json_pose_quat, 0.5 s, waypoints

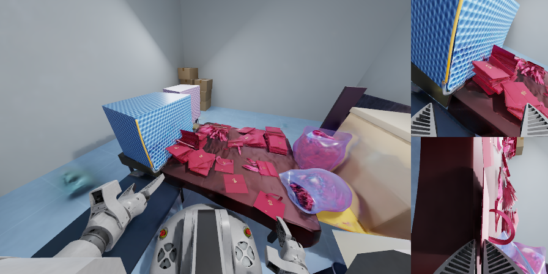R 138 -353 21, 92 -29 -25, 24 -8 97, 8. L 204 253 234, 92 -2 -39, 12 -94 32, 119. Base. Camera -115 25 661, 85 -3 -53, -2 -100 2
{"right": {"position": [0.138, -0.353, 0.021], "rotation": [0.491, 0.639, 0.468, 0.364], "gripper": 0.008}, "left": {"position": [0.204, 0.253, 0.234], "rotation": [0.102, 0.823, 0.140, 0.541], "gripper": 0.119}, "base": [0.000, 0.000, 0.000]}

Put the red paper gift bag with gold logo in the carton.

{"right": {"position": [0.138, -0.353, 0.053], "rotation": [0.488, 0.640, 0.474, 0.357], "gripper": 0.000}}
